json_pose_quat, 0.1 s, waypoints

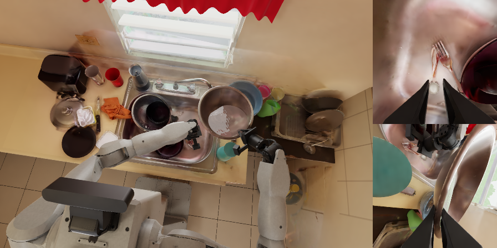R 467 -424 369, 52 50 -70, 55 43 72, 9. L 483 -195 76, -1 -2 -100, -39 92 -2, 27. Camera 198 -197 1304, 28 4 -96, 14 -99 0
{"right": {"position": [0.467, -0.424, 0.369], "rotation": [0.141, 0.388, 0.835, 0.364], "gripper": 0.009}, "left": {"position": [0.483, -0.195, 0.076], "rotation": [0.005, 0.200, -0.980, 0.010], "gripper": 0.027}}

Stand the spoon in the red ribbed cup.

{"right": {"rotation": [0.142, 0.388, 0.833, 0.368], "gripper": 0.000}, "left": {"position": [0.489, -0.192, 0.075], "rotation": [0.002, 0.204, -0.979, 0.005], "gripper": 0.029}}
